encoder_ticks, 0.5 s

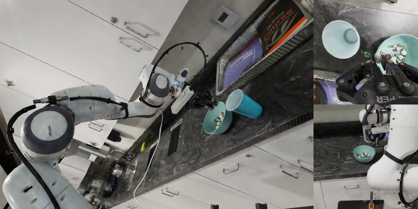R joints -6 25 9 -114 -9 139 -4, 608 26 143, 0 -4 -100, -21 98 -4, 21. Camera 73 -539 541, 57 80 -21, 24 -40 -88
1981,2333,2153,749,1943,3628,2001,21

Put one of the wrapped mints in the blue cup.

1900,2288,2169,709,1980,3624,1831,0
